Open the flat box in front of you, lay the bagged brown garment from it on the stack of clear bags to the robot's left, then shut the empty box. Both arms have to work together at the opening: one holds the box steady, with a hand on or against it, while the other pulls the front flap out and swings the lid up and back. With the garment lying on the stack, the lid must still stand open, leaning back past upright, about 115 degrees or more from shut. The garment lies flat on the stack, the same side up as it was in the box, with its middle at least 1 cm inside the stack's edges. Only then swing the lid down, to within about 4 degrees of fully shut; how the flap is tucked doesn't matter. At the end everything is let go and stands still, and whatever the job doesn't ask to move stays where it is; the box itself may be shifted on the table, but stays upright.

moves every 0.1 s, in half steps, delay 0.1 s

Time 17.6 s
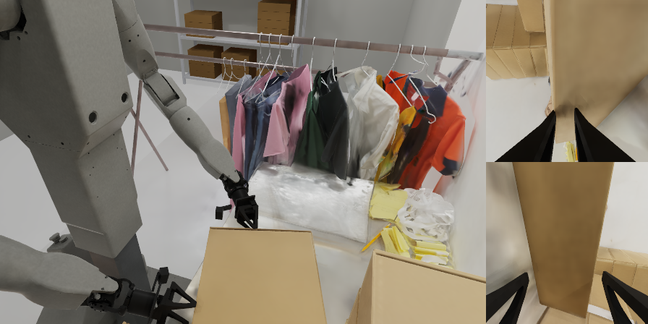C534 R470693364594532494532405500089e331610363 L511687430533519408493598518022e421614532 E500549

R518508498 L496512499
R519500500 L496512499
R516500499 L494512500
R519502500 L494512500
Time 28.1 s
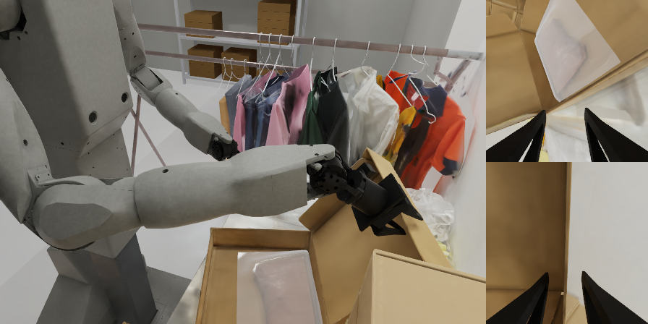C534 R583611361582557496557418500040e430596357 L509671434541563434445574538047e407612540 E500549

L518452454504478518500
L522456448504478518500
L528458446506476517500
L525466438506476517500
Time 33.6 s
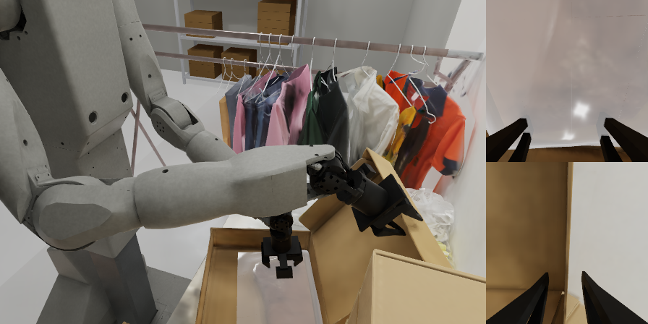C534 R583611361582557495557418500040e430596356 L531702406509600500400509500070e444610466 E500549

L495504498501502502495
L496504501501500502492
L496504499500500500492
L496502499500500500492
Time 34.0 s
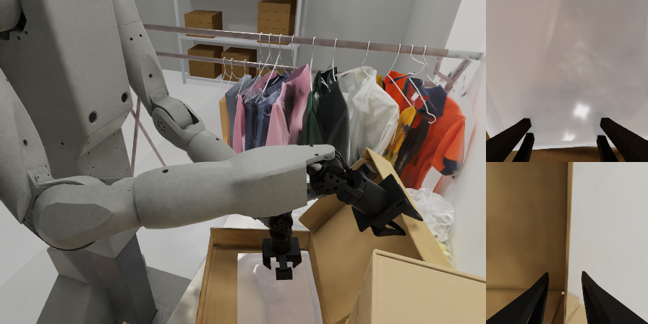C534 R583611361582557495557418500040e430596357 L531702405509600500400509501059e445610467 E500549

L498500501500500500492
L497500499500500500492
L497500499500500500492
L497500499501500502492
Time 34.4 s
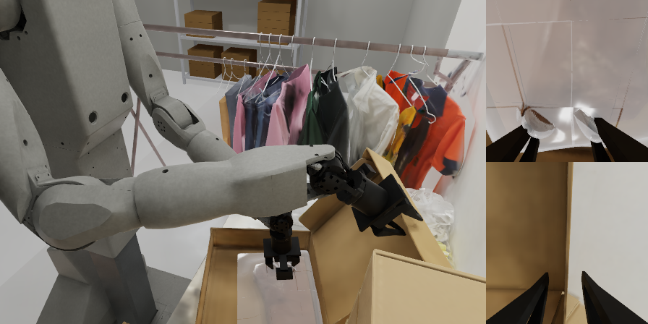C534 R583611361582557495557418500040e430596357 L531702405509600500400509501050e445610467 E500549

L498502501501500502492
L499502503500500500492
L497502503500500500492
L496502501500500500495
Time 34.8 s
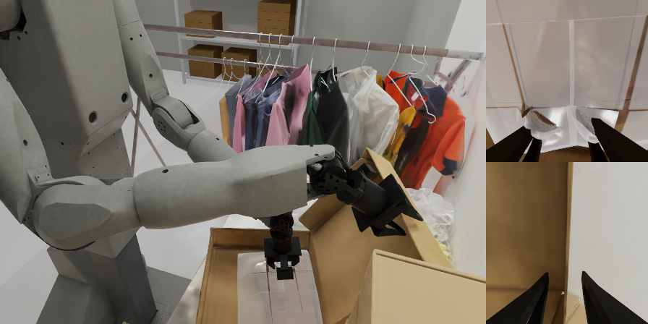C534 R583611361582557495557418500040e430596356 L531702405510600500400510501046e445610466 E500549

L497502499501500502495
L497502499501500502506
hold
hold
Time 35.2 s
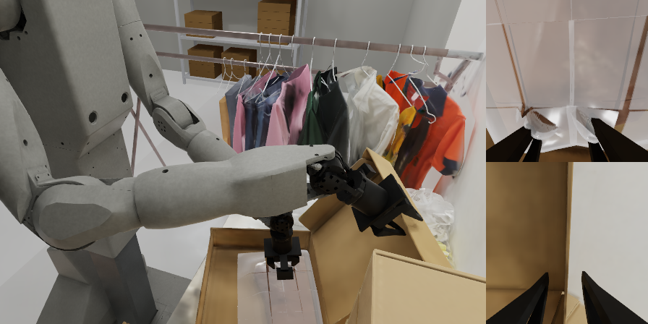C534 R583611361582557495557418500040e430596357 L531702405509600500400509501046e445610467 E500549

hold
L498482501
L499464503
L496448501
L506438500
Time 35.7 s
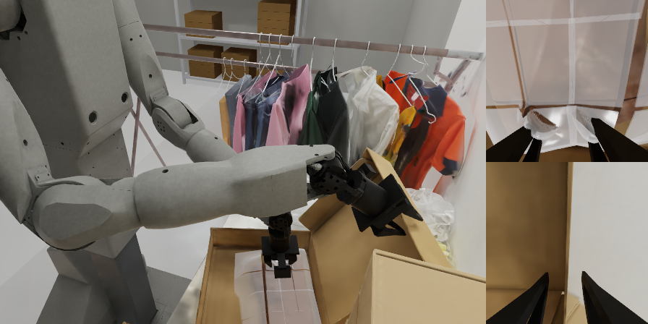C534 R583611361582557495557418500040e430596356 L529699406506600501400506501046e444611469 E500549

L500422500497506492500
L492412501498510488500
L484406503498510488500
L477412508499508490500
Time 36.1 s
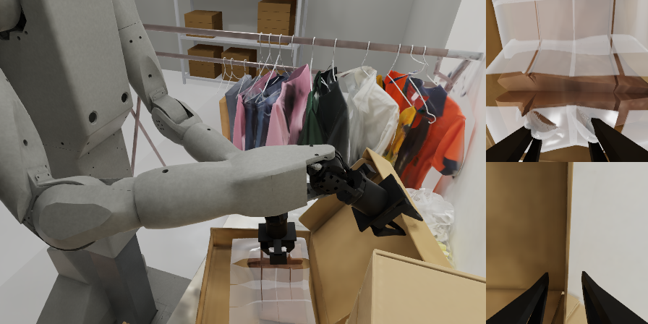C534 R583611361582557495557418500040e430596356 L526685405510599500401510505046e441614477 E500549

L479408507499508490500e472514535
L483404506498510488500e473512526
L480402498496510489500
L476400498494510489500
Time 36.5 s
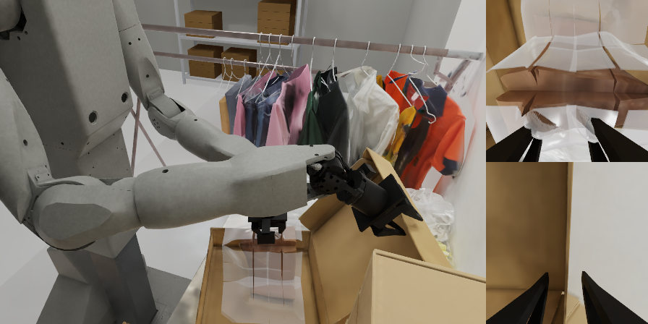C534 R583611361582557495557418500040e430596356 L518667407515599499402515512046e436617486 E500549

L488396508495508487500
L494394515497506484500e481506517
L494392515497508484500e477506506
L484390503493508486500
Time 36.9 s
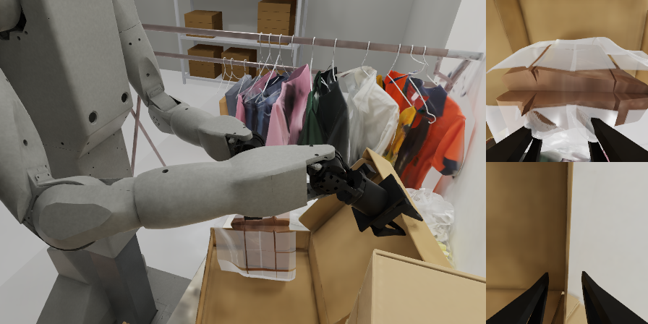C534 R583611361582557495557418500040e430596356 L517651411522598499404522516046e434618491 E500549

L472394499494510487500
L484392510497508484500e441510451
L502428512498504488500e440510442
L499458498496500495500e451508445
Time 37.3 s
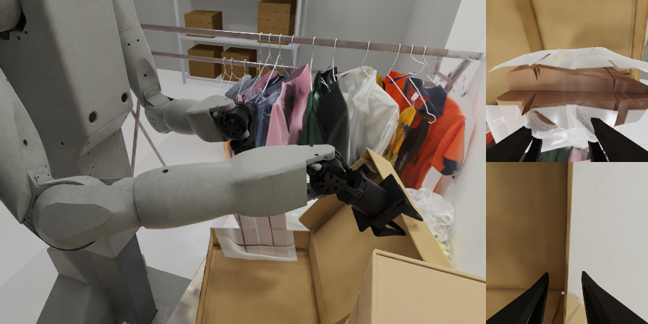C534 R583611361582557495557418500040e430596356 L514634414529596496407529521045e430619491 E500549

L481482477494504500500
L487490481e504498501
L504488499e518498517
L517482507
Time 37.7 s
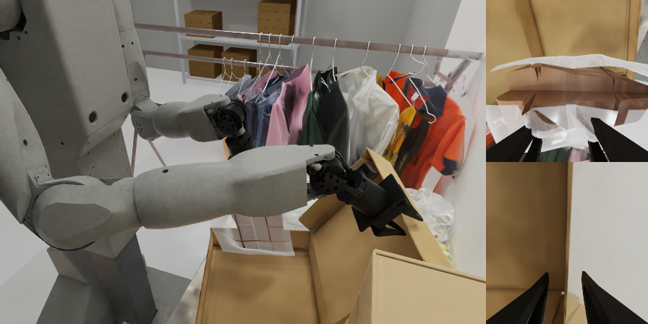C534 R583611361582557495557418500040e430596356 L510633412527596494407528522045e422620484 E500549

L515480501
L504484492
L501492496
hold
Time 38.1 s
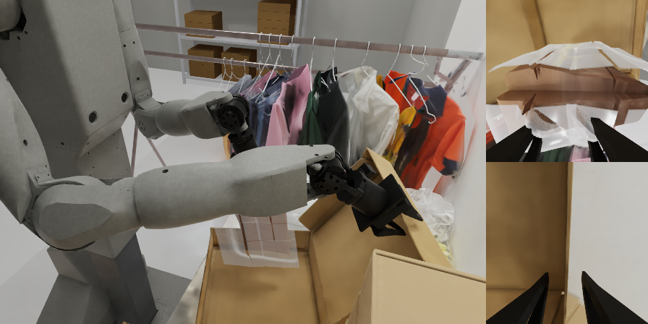C534 R583611361582557495557418500040e430596356 L512631413529595494407530521045e424620485 E500549

hold
hold
hold
hold
